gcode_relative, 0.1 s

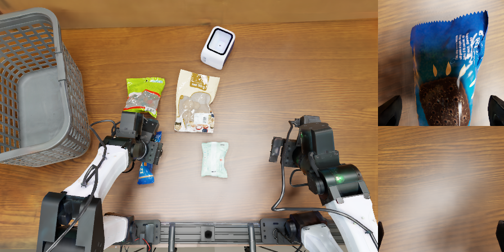R 229 -230 154, 53 -1 -85, -9 -99 -5, 99. L 253 192 26, 22 -16 -96, -29 -95 9, 73. Camera 33 34 904, 33 3 -95, -1 -100 -3

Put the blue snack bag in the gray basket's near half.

T1 G91 G1 X-4.1 Y-7.6 Z1.2 A-0.5 B-1.0 C-0.1 S98.8
T2 G91 G1 X0.0 Y0.0 Z0.0 A0.0 B0.0 C0.0 S72.0
